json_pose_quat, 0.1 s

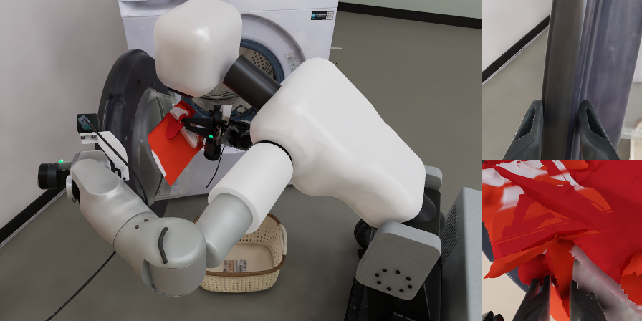R 268 7 561, 91 34 24, 23 8 -97, 10. L 306 226 613, 62 -71 -32, -77 -63 -9, 18. Camera -149 579 1028, 32 -69 -65, -91 -42 0
{"right": {"position": [0.268, 0.007, 0.561], "rotation": [0.646, -0.507, 0.348, -0.452], "gripper": 0.010}, "left": {"position": [0.306, 0.226, 0.613], "rotation": [0.217, 0.723, -0.371, 0.542], "gripper": 0.018}}

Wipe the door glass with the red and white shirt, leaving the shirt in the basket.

{"right": {"position": [0.263, 0.033, 0.557], "rotation": [0.645, -0.516, 0.346, -0.445], "gripper": 0.000}, "left": {"rotation": [0.216, 0.723, -0.371, 0.542], "gripper": 0.013}}
